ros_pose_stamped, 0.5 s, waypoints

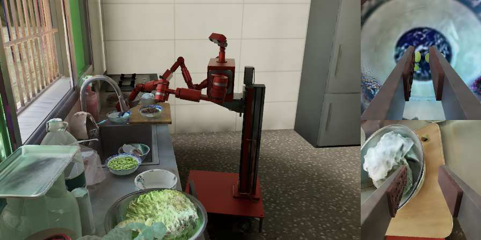R 565 -344 143, 57 37 -73, 10 -92 -39, 35. L 735 77 54, 55 -32 -77, -50 -87 0, 15. Base. Head 31 46. Camera 4 2093 784, 14 -93 -34, -99 -15 0
right_pose: {position: {x: 0.5650, y: -0.3436, z: 0.1433}, orientation: {x: -0.929, y: 0.013, z: -0.306, w: 0.206}}
right_gripper: {position: 0.0350}
left_pose: {position: {x: 0.7352, y: 0.0773, z: 0.0538}, orientation: {x: 0.909, y: -0.242, z: 0.327, w: 0.088}}
left_gripper: {position: 0.0149}
base: {forward: 0.0000, left: 0.0000, turn_left: 0.000}
head: {pan: 0.549, tilt: 0.799}

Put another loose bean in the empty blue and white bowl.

right_pose: {position: {x: 0.5646, y: -0.3435, z: 0.1433}, orientation: {x: -0.930, y: 0.011, z: -0.307, w: 0.204}}
right_gripper: {position: 0.0342}
left_pose: {position: {x: 0.6935, y: 0.0978, z: 0.1128}, orientation: {x: 0.909, y: -0.243, z: 0.326, w: 0.087}}
left_gripper: {position: 0.0148}
head: {pan: 0.548, tilt: 0.796}
